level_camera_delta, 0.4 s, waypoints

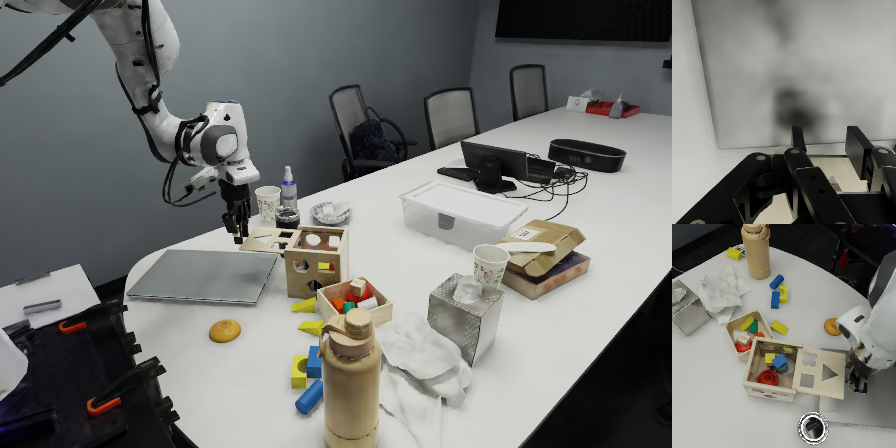R -254 510 965, 0 100 -1, 17 1 98, 36. Camera 646, -1 44 90, 100 1 0

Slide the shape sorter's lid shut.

R564508498500500501501
